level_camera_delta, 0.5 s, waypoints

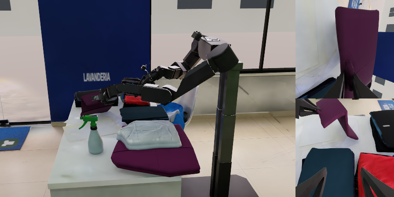R -48 650 2022, -81 57 -14, -17 0 98, 59. L -281 690 1863, -47 56 68, -29 -83 48, 13. Camera 853, 0 34 94, 100 0 0

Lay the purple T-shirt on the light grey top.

R500500500500500500501 L544351438488507495487
